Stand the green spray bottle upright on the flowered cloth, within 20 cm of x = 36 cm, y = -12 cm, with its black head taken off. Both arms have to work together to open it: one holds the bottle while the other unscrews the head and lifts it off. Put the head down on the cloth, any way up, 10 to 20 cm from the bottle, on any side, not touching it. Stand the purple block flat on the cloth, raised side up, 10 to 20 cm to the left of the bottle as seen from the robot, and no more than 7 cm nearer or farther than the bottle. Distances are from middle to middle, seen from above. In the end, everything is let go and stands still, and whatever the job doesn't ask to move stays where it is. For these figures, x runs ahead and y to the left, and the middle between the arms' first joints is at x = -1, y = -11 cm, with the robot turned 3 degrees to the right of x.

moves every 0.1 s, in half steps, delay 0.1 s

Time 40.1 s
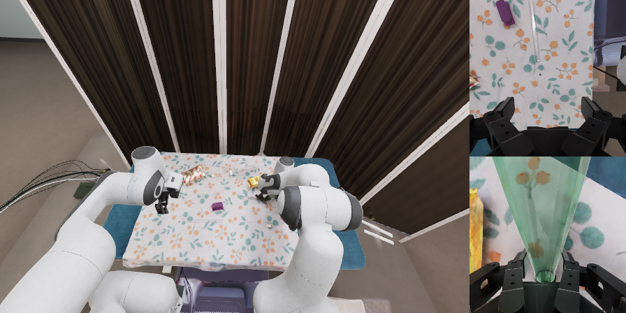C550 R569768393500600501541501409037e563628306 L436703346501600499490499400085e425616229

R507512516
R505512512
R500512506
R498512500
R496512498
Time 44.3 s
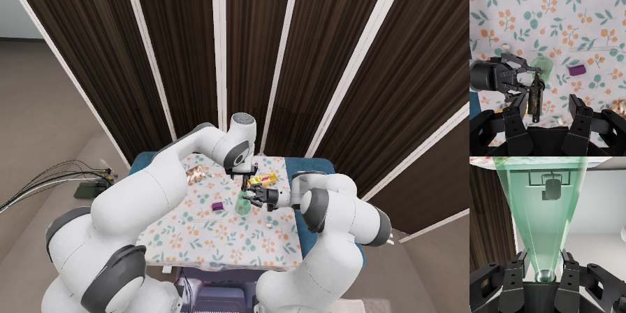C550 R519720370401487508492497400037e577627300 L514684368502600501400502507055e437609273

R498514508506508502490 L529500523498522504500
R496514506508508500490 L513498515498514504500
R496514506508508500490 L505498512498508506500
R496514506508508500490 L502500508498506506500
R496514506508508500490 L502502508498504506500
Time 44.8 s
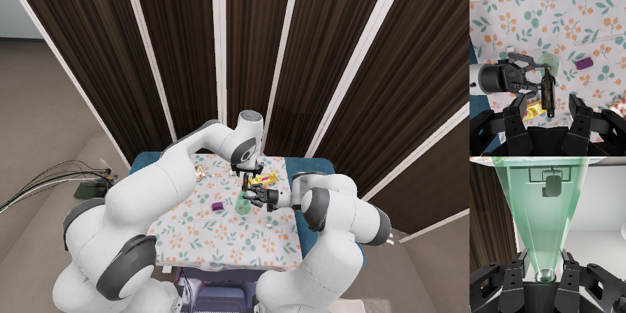C550 R519720370401485509492497400037e578628301 L519684370502600500401502517055e440610278

R496514506508508500490 L504504510498504504500
R496514506508508500490 L504504508
R496514506508508500490 L504504508
R496514506506508500490 L502502506
R496514506506508500490
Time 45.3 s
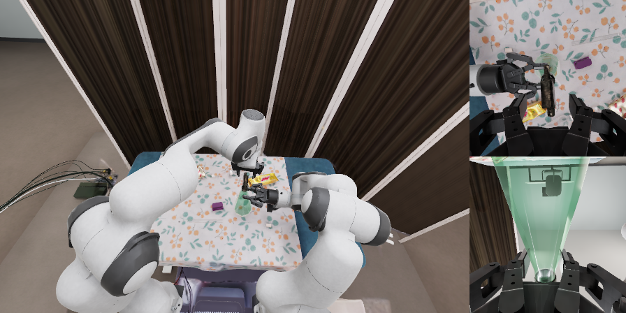C550 R519720370402485509492497400037e578628301 L520684371500600499402500518055e441611280

R496514506506508500490
R496514506506508500490 L498496498
R496514506506508500490 L498498496
R496514506506508500490 L498498496
R496514506506508500490 L496498496
R496514506508508498490 L496498496
R496514506508510498490 L496498496
R496514506508510498490 L496498496
R496514506508510498490 L496498496
R496514506506510498490 L496498496
R496514506506508498490 L496498496
R496514506506508498490 L496498498
R496514506506508498490 L496500498
R496514506506508498490 L496500498
R496514506506510498490 L496500498
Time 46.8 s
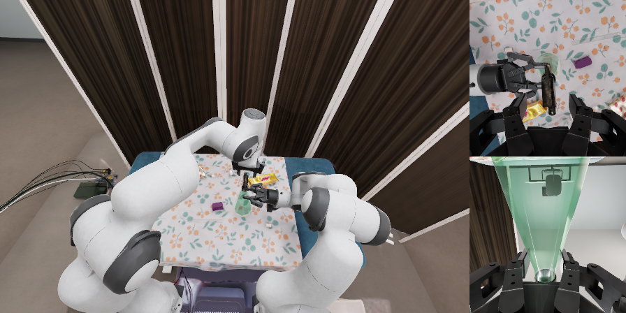C550 R519720370402485508492497400037e578628301 L520684371500600499402500519055e442611280

R496514506506508498490 L498502496
R496514506506508498490 L498502496
R496514506506508498490 L498504496
R496514506506510498490 L500504498
R496514506506508498490
R496514506506508498490
R496514506506510498490
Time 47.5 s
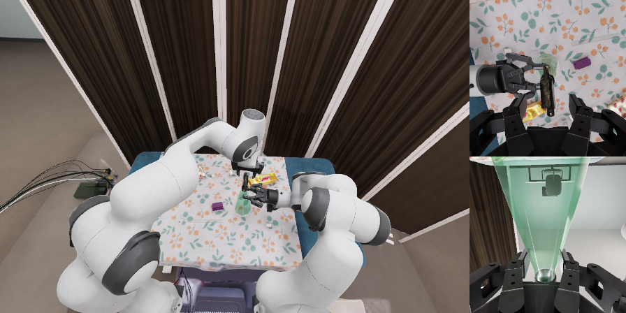C550 R519720370402485508492497400037e578628301 L519684371500600499402500519055e442611280

R496514506506508498490
R496508506506508498490 L502520500502492500500
R496504506506508498490 L500542498502482500500
R496504506506510498490 L502572498502476500500
R496504506506508498490 L500594498502474500500
R496504506506510498490 L502598502502480500500
R496504506506510498490 L502594508502486500500
R496504506506510498490 L507572512502492500500
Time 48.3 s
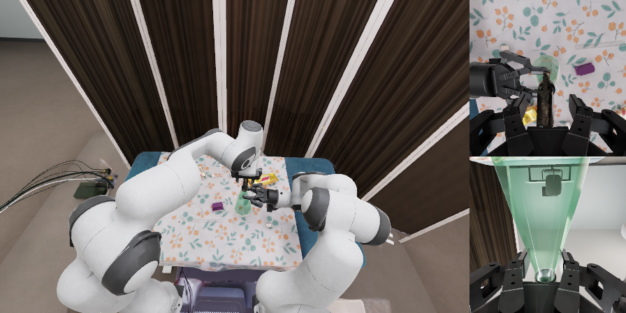C550 R519720370402485508492497400037e578628301 L518697370500600499400500509055e442611280

R496504506506510498490 L509554516502494500500
R496504506506510498490 L513534517
R496504506506510498490 L513520517
R496504506506510498490 L515508513
R496504506506510498490 L514502509
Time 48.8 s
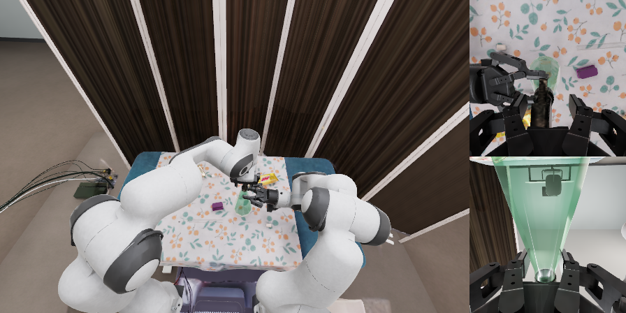C550 R519720370402485508492497400037e578628301 L518704369500600500400500508055e442611281

R496504506506510498490 L512502509500496500460
R496504506506510498490 L512502509500496500460
R496504506506510498490 L511502512500494500460
R496504506506510498490 L511502512500494500463
R498504506506510498490 L507504512500494502478
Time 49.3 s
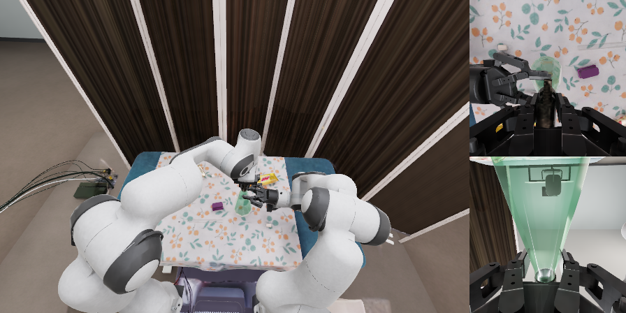C550 R519720370402485508492497400037e578628301 L519704369500600500400500508022e442611281

R498504506506510498490 L507504512500496500479
R498504506506510498490 L507504512500498500479
R500504504506508498490 L508504510500498500479
R500504502504508498490 L508504508
R500504500504506498490 L508504506
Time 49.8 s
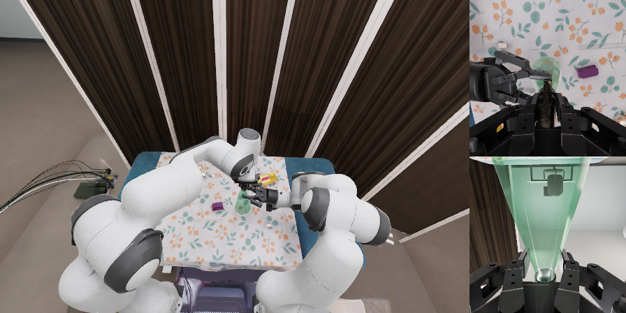C550 R519720371402484510490498400037e578628301 L518704370500600500400500506021e442611281

R500504498504504498490 L506504504
R498504496 L504504502
R498504496 L504504502
R496504496 L504504502
R496504496 L504504502
R496504494 L502504500
R496504494
R496504494
R496504494
R496504494
R496504494 L502502500500456502490
R496504494 L502502500498410502490
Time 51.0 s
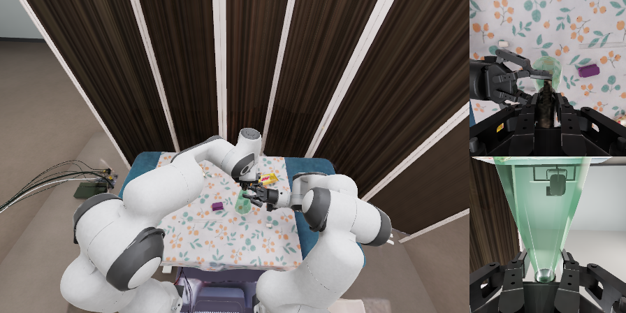C550 R519720371402484511489498401037e579628301 L519704370501600500400500503021e443611282

R496504494 L502500500498376500490
R496504494 L500500500498360500490
R496504492 L498498498498356500490
R496504492 L496496498498354500490
R496504492 L496494498498352500490
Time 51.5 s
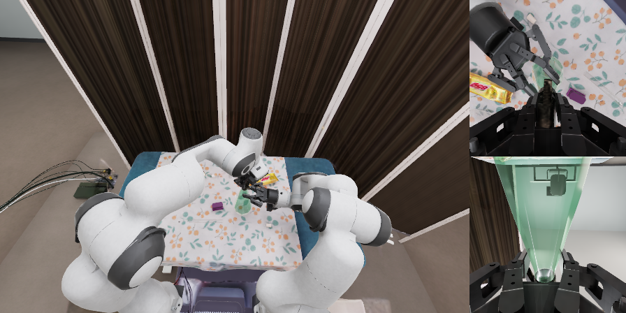C550 R519720372402484512488499401037e579628301 L520704371500600500428500430021e443612282

R496504492 L494492496498352500490
R496504492 L494492496498352500490
R496504492 L492494494498352500490
R496504492 L492496494498352500490
R496504492 L492498492498352500490
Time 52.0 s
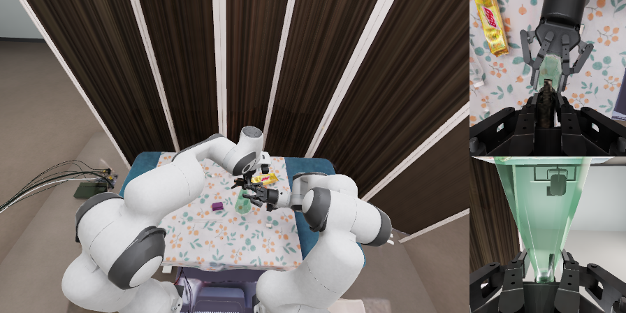C550 R519720371402484512488499401037e579628301 L520702371501600501518501402021e443612282

R496504494 L492494490498396500490
R496504494 L492492490498440500490
R496504494 L491482488498476500490
R496504494 L493472488498490502490
R496504494 L493462488
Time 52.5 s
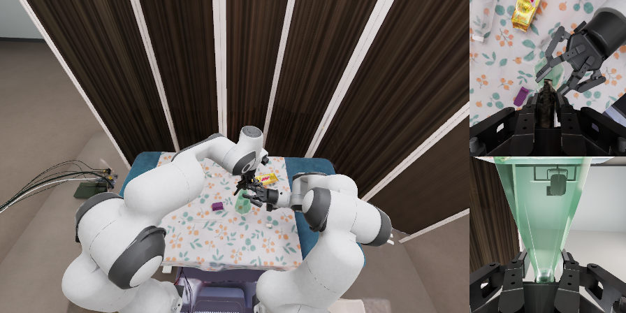C550 R519720371402484512488499401037e579628301 L520702372501600501566500425021e443612282

R496504494 L493456488
R496504494 L493462488
R496504494 L493470488
R496504494 L491478488
R496504494 L491482486
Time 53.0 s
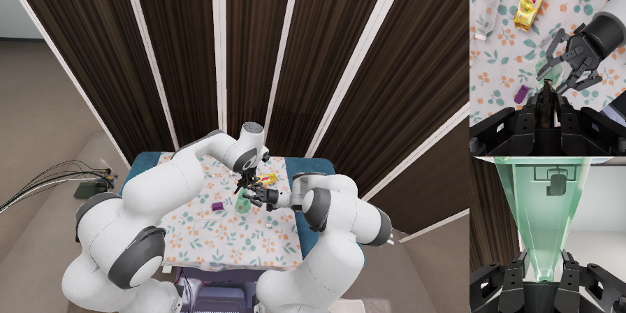C550 R519720371402484512488499401037e579628301 L520698372500600500567500426021e443612282

R496504494 L491484486
R496504494 L491484486
R496504494 L491484488
R496504494 L492484490
R496504494 L492486492
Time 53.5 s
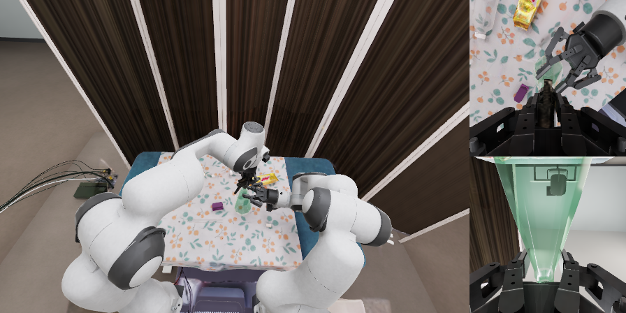C550 R519720371402484512488499401037e579628301 L520697371499600500567500426021e443612282

R496504494 L494492492
R496504494 L496498494
R496504494 L498504496
R496504494 L498508496
R496504494 L498510496
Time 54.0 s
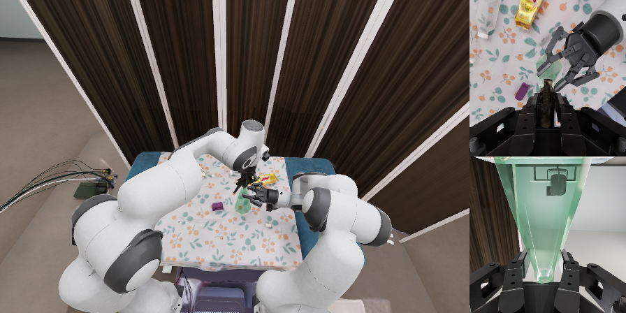C550 R519720371402484512488499401037e579628301 L519695371500600501567501426021e442611281

R496504494 L498508496
R496504494 L500504498
R496504494
R496504494 L504498502
R496504494 L504498502
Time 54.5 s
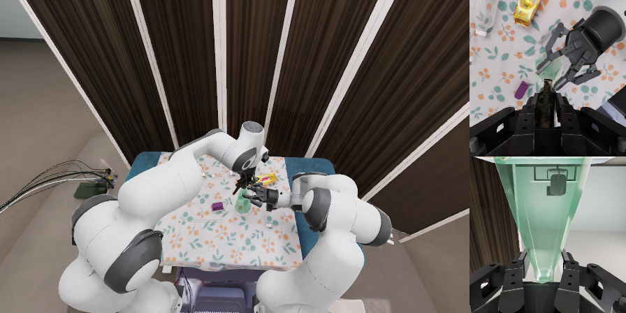C550 R519720371402484512488499401037e579628301 L519696370499600500567501426021e442611281

R496504494 L504498502
R496504494
R496504494
R496504494
R496504494
R496504494 L487498519
R496504494 L476494537
R496504494 L448500579
